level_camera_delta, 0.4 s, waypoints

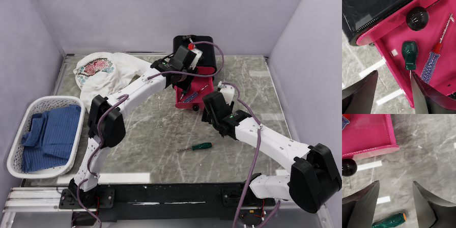R 196 748 433, 14 66 74, 98 1 -20, 55. L 54 699 573, 26 71 65, 86 14 -50, 53. Camera 860, 2 86 50, 100 -2 0

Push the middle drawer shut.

R439498499499487500501 L451498465489522486501
